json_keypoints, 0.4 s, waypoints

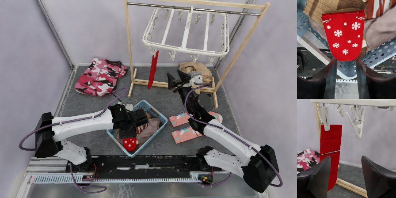R 314 -134 373, 87 33 38, 35 -94 1, 49. L 111 82 136, 33 3 -94, 11 -99 1, 29. Camera -193 1 891, 57 -2 -82, -1 -100 2
{"right": {"points": [209.8, -172.9, 327.6, 301.5, -101.2, 372.7, 325.8, -165.9, 373.3]}, "left": {"points": [71.4, 78.6, 248.9, 113.7, 57.5, 135.9, 108.5, 105.9, 135.4]}}

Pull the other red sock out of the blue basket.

{"right": {"points": [210.0, -172.8, 327.0, 301.4, -100.5, 372.5, 325.8, -166.6, 373.8]}, "left": {"points": [70.6, 73.3, 248.4, 107.9, 54.4, 133.3, 102.9, 102.9, 134.0]}}
